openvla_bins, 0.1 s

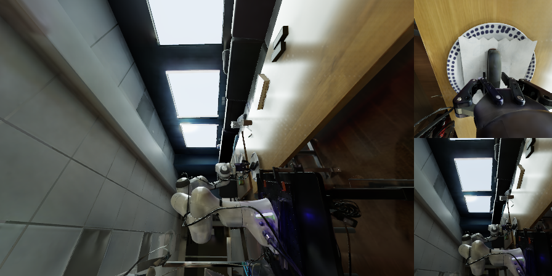R 426 269 1280, 100 -3 -3, -1 -83 56, 50. Camera 414, -100 1 3

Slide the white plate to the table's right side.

128 128 128 128 128 128 217
